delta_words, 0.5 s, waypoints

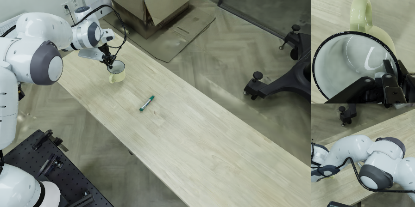R -252 925 798, 17 98 -8, -91 18 37, 10. Camera 1038, 0 86 52, 100 0 0

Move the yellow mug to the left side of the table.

R left 44 down 6 away 31 ccw 1 close 9
